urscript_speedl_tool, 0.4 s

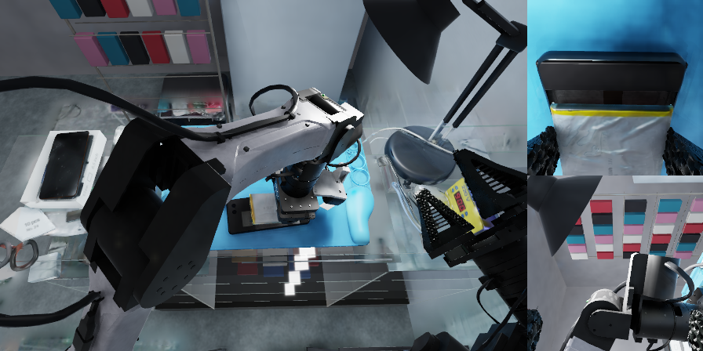R 215 323 170, -39 0 92, -2 100 -1, 94. L 35 545 235, -17 99 -4, 14 -1 -99, 65. Camera 572, -1 87 49, 100 1 0

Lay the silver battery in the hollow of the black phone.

speedl(in_tool([0.000, 0.000, 0.000, 0.00, 0.00, 0.00]), a=5) # right
rq_move(0) # right
speedl(in_tool([-0.001, 0.000, -0.001, 0.00, 0.00, 0.00]), a=5) # left
rq_move(96) # left
